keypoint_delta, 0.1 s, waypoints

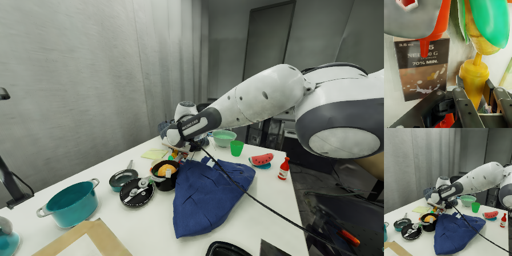R -104 385 654, -24 91 35, -94 -31 15, 28. Camera 410, 0 33 94, 100 1 0

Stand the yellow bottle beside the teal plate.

R514464505460501458513517452
